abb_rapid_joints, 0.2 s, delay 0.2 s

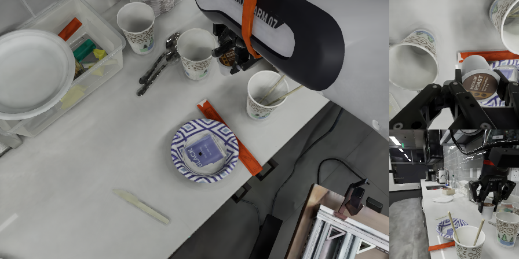R joints -14 6 -33 -113 16 114 -113, 414 -371 165, 8 19 -98, -85 52 3, 44. Camera 319 -20 768, 15 -29 -95, -90 -44 0
MoveAbsJ [-14.3,6.4,-33.1,-113.3,15.7,113.6,-112.6], vmax, fine, tool0;
g_MoveTo 44.2;

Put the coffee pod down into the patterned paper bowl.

MoveAbsJ [-11.0,-6.1,-29.4,-131.4,11.0,125.4,-101.8], vmax, fine, tool0;
g_MoveTo 3.8;
